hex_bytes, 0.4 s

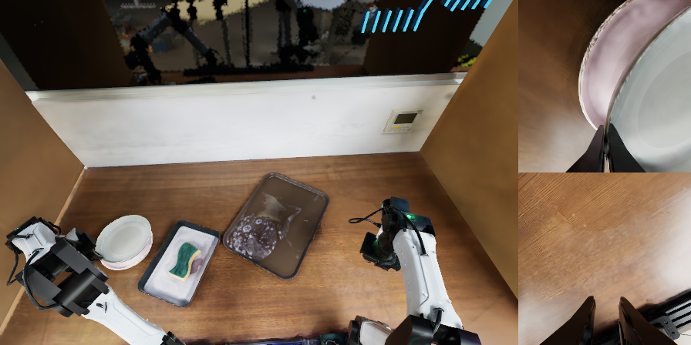R 326 738 284, 5 100 6, 85 -1 -52, 19. L -534 812 327, 24 95 20, 61 -30 73, 4. Camera 889, -1 76 65, 100 1 0

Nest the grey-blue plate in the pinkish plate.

800800800800800800CA28048027FD7FD7F57FFFFF
